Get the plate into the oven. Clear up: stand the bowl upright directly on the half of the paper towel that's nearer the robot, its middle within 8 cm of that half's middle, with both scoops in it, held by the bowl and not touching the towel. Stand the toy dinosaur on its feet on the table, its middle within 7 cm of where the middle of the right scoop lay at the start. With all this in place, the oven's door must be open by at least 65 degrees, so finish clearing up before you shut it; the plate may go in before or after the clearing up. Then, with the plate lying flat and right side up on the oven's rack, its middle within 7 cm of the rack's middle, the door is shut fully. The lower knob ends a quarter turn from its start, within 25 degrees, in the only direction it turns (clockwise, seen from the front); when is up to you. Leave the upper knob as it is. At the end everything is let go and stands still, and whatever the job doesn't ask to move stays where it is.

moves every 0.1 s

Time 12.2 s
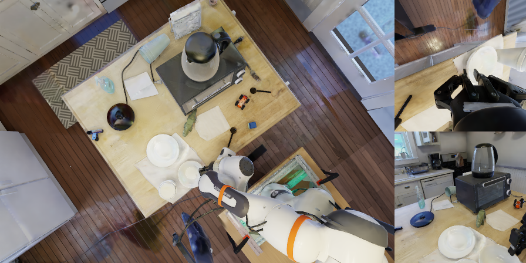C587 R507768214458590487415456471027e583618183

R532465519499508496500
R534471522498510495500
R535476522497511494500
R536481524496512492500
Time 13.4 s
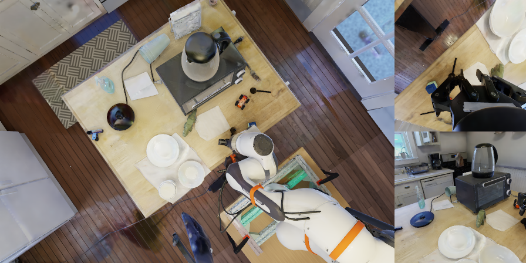C587 R536756249483598503402483510045e598616177

R544522550495522482508
R536523542495519485510
R530523534495516487500
R520517521495510491500
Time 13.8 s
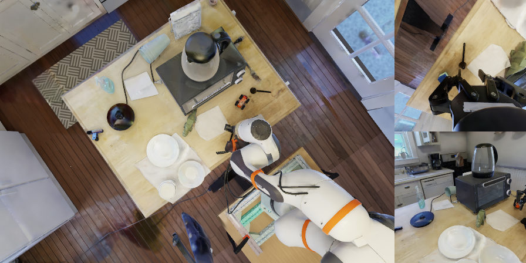C587 R545761262495600504404494527056e594617187

R513512510495506493500
R510507503496504495500
R509504499496503495500
R510503498497502495500
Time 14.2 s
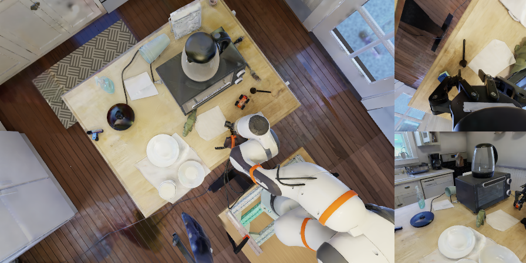C587 R546762265497600503405496530056e592618191

R510503498497502495500
R508503499497501496500
R505502499498501498500
R502502500
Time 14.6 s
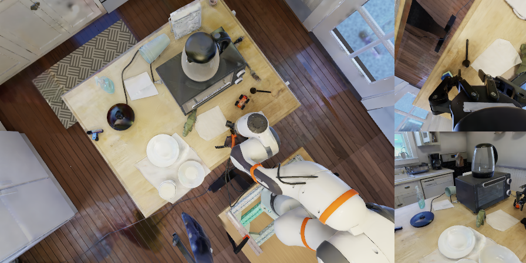C587 R548763264500600501405500531056e592618191

hold
hold
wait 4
R500509498
R500519497
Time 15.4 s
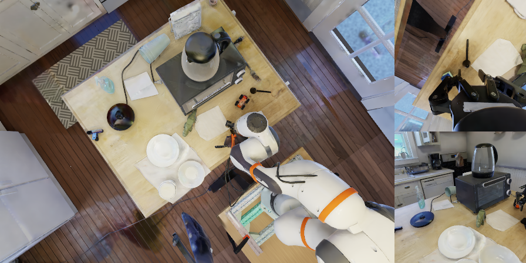C587 R548764264501600500405501532056e592618193

R500529497
R499536498
R499538498
R499536499
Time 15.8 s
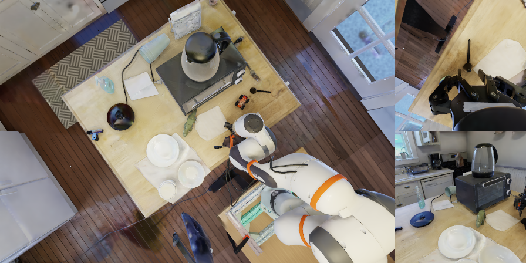C587 R548772263501600499405501531056e589620199

R500529500
R501523502
R501514504
R501507505
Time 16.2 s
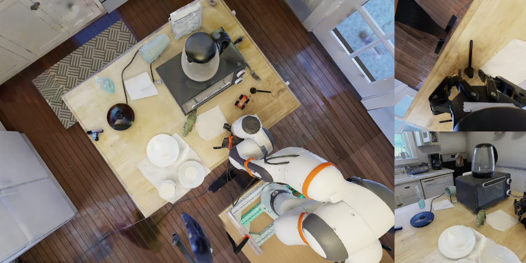C587 R548779262501600499405502531056e587623205

R501503505
R501501505
R501501504502501501460
R501501504502501501460
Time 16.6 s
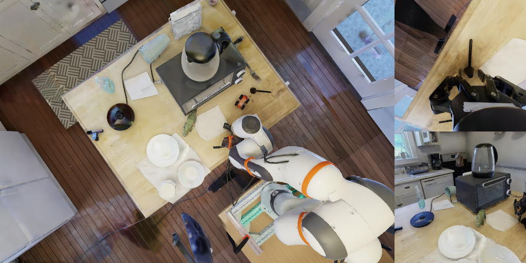C587 R548779262501600499405501531053e587623206

R501501503502501501460
R501501500501500500460
R500501498500500500465
R500501497500500500471
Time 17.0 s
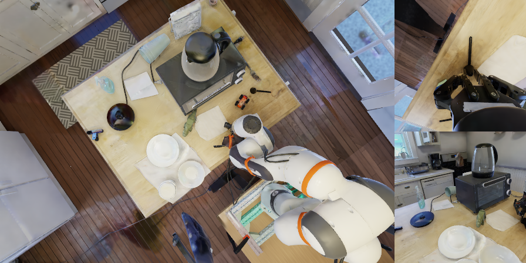C587 R548779264500600501405500532029e587623206

R500501497500500500471
R500501497500500500471
R500492497
R500484497
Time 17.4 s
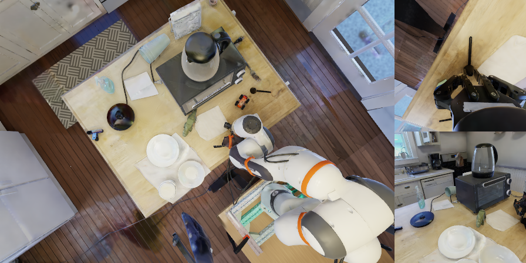C587 R548779264500600501405500532029e587623205

R500471497
R501458497
R501453496
R501452495
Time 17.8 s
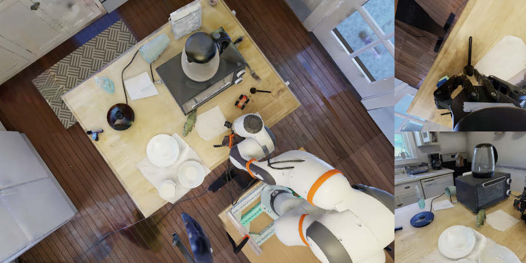C587 R548773265501600502406500533029e588621201

R501464493
R502476492
R502486491
R502491492
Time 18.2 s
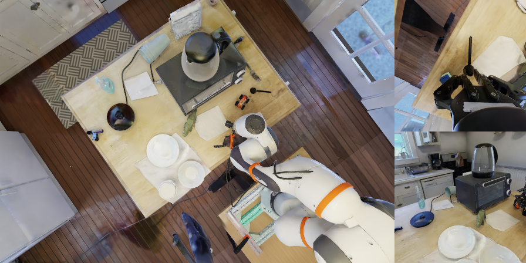C587 R548766265501600503406500534029e591619194

R501493493497498501490
R501492494
R501492496
R501493498
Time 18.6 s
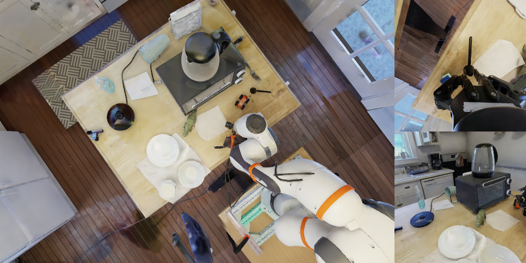C587 R548765263500600500405500532029e591618193

R501496500
R502499500
R502501501
R502502500
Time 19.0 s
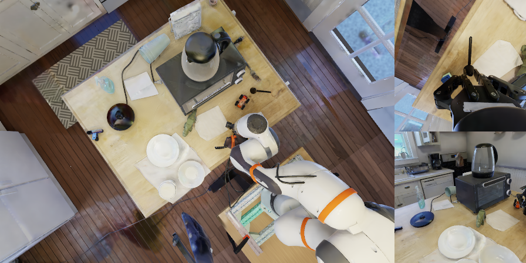C587 R548764263500600500405500532029e592618191

R501502501
hold
hold
R498501501
R499501501
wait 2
R491497493498498500490
R483494485496496500490
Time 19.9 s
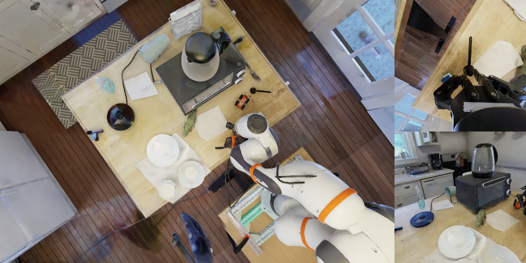C587 R548764262500600499405500531029e592618191

R469487471492493501490
R458480462489490501490
R447475454487488502490
R442473450486486502490
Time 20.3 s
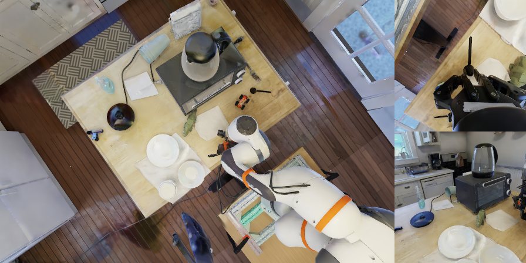C587 R538762252499599490403502524029e591618189

R439476448485486502490
R438480448485486502490
R436488451485486502490
R434496453485487502490
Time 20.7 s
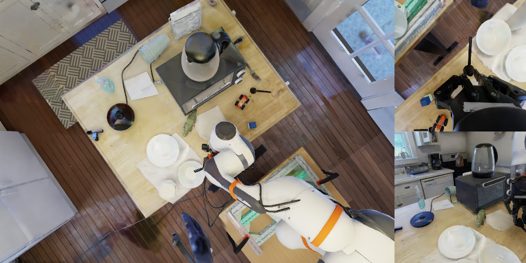C587 R518754233500597474400501507029e588618187

R433507456485488501490
R432515458485489501490
R443526464487491500490
R455534469489493500490
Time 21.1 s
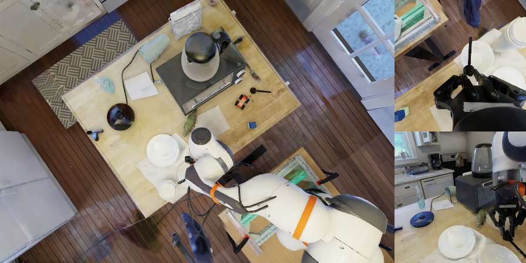C587 R501757220501593463400500495029e579621194

R473539477493496499490
R484541483496499499490
R490536490
R493530493
